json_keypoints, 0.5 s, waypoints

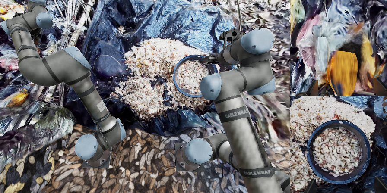R 375 -351 526, 50 -3 -87, -3 -100 1, 88. L 593 748 414, -29 53 -79, 92 -7 -38, 88. Camera -150 -32 1099, 50 3 -87, 4 -100 -1
{"right": {"points": [315.7, -348.0, 630.3, 377.0, -297.3, 525.6, 373.3, -404.8, 526.6]}, "left": {"points": [628.1, 683.5, 509.5, 642.9, 744.2, 393.8, 543.7, 751.3, 434.8]}}

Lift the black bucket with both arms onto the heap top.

{"left": {"points": [631.5, 675.3, 556.5, 646.7, 736.5, 441.1, 547.5, 743.4, 481.7]}}
